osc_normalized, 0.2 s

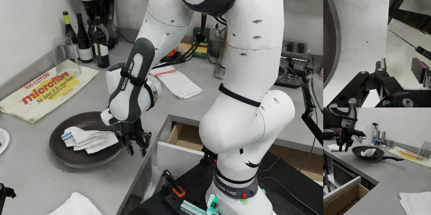R 333 111 318, -21 0 -98, -83 -53 18, 45. Camera -261 488 1088, 60 -50 -62, -64 -77 0

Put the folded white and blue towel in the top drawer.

[0.011, 0.222, -0.003, 0.020, -0.005, -0.386, -0.01]
